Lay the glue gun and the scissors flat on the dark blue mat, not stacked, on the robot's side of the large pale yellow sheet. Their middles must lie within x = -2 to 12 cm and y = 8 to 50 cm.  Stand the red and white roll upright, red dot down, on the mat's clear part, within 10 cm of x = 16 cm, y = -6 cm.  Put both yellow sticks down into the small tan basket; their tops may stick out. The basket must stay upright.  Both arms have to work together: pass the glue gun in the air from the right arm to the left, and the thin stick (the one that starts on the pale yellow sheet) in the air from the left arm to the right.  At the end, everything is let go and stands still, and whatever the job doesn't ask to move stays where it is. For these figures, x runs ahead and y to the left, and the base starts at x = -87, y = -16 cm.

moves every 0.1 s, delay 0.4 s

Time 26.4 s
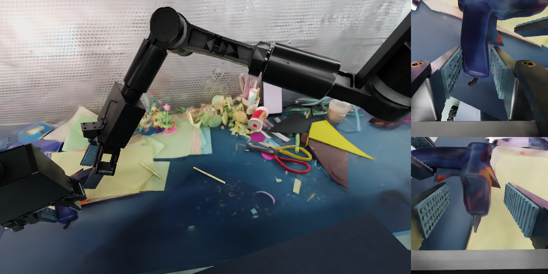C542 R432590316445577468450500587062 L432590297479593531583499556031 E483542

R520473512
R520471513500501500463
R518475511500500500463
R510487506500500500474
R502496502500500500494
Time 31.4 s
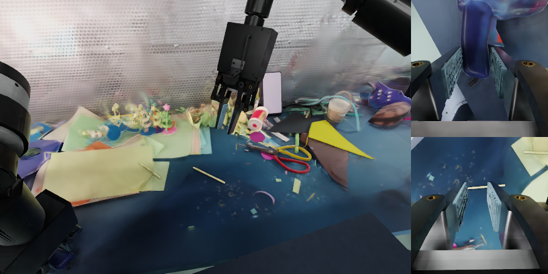C542 R510574339479593469419501558023 L426610282465593512534500594031 E484542

L500500500500500500508
hold
hold
hold
L500479500
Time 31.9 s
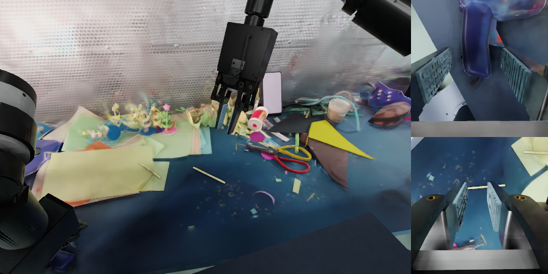C542 R510574339479593469419501558023 L426612281465593512534501594055 E484542

L500458500
L512460517497504495466
L525468533493509489466
L528470538494507489477
L528470538495505492500
L528470538497503496506
L527471537
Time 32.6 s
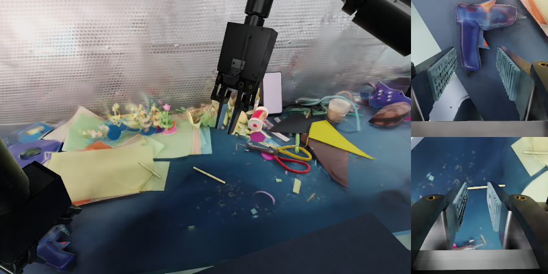C542 R510574339479593469419501558023 L429597286470595510540502592035 E484542

L526471534
L524471531
L514483518
L505497503
hold
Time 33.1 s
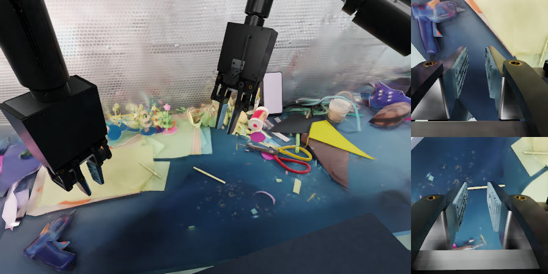C542 R510574339479593469419501558023 L444581307482598506546503589020 E484542

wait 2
L505509508499502499500
L517533527497506494500
L529559543495509490500
L534575545495510488500
L531574536496508490500
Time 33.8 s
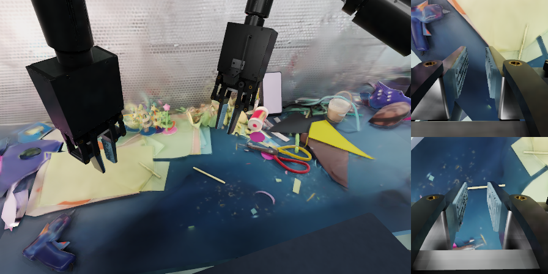C542 R510574339479593469419501558023 L449576314481598506547504588020 E484542

L519550521497505494500
L508521506499502498500
L502504501
hold
hold
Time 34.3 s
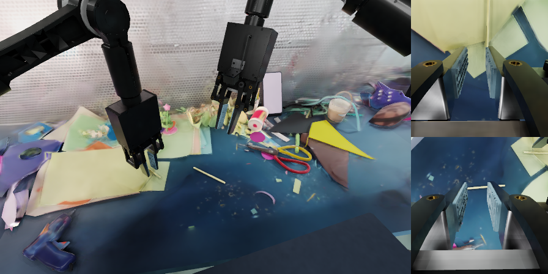C542 R510574339479593469419501558023 L463607334499600500560500580020 E484542

hold
hold
L498500503
L493500509
L492500509
L497500504
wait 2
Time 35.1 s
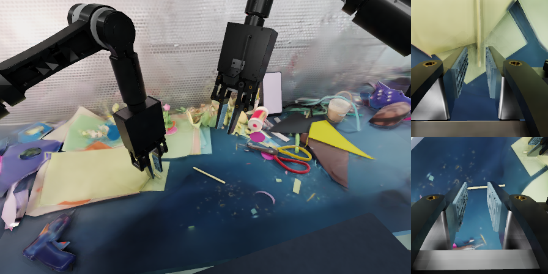C542 R510574339479593469419501558023 L463610336500600500561500579020 E484542

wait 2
L502500497500499500500
L507500493500498500500
L507500493
L503500496
hold
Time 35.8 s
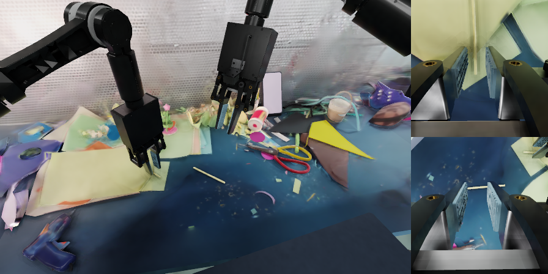C542 R510574339479593469419501558023 L462610338500600501561500579020 E484542

hold
hold
hold
L501501500
hold
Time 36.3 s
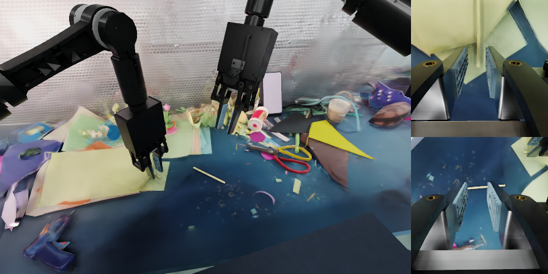C542 R510574339479593469419501558023 L464610335499600500560500580020 E484542

L501502500
L501503500499500499500
L501502500
L500502500500500500495
L500502500500500500495
L500502500500500500492
L500503500
L501502500
L501502500
L500503500
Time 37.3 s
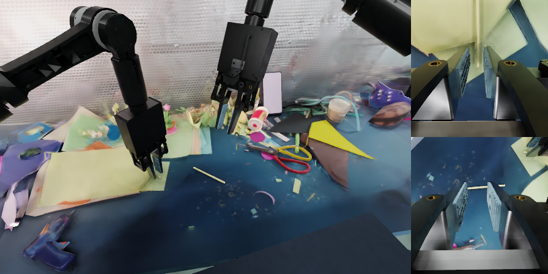C542 R510574339479593469419501558023 L464611335500600499560500580014 E484542

L500503501
L500503500
hold
L500502500
L500502501
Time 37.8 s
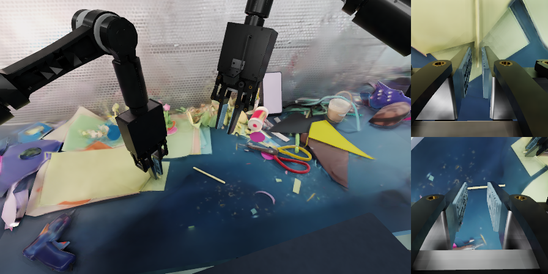C542 R510574339479593469419501558023 L465612335500600499560500580011 E484542

L500502501
L501503500
L501502500
L500500500
hold
